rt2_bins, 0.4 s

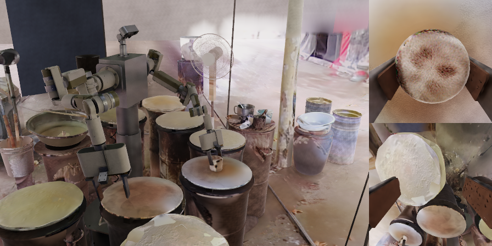R 461 -900 338, 17 5 -98, -95 -26 -18, 83. L 592 -67 85, 29 -18 -94, -53 -85 -1, 65. Camera 985 -1676 916, -32 88 -34, 94 34 0

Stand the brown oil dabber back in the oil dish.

0 128 128 128 128 128 128 0 126 130 153 128 128 128 84
